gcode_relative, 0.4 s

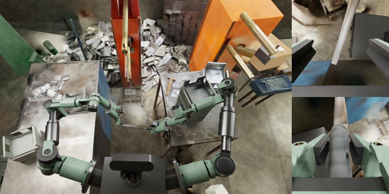R 325 -83 127, 9 55 -83, 96 -26 -7, 31. L 380 130 180, -4 -39 -92, -99 -9 9, 75. Camera -104 -48 1385, 49 1 -87, 3 -100 1

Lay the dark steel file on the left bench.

T1 G91 G1 X0.0 Y0.0 Z0.0 A0.0 B0.0 C0.0 S0.0
T2 G91 G1 X-35.1 Y-37.6 Z-22.8 A-6.7 B-0.2 C-13.0 S75.4
